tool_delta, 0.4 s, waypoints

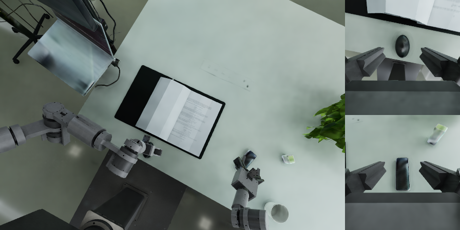R 359 998 -42, 44 77 46, 72 0 -69, 71. L -119 993 26, 0 100 0, 96 0 -28, 73. Camera 1084, 0 98 18, 100 0 0

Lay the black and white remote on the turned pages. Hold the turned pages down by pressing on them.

R494500508500500500503 L509494501496501501493
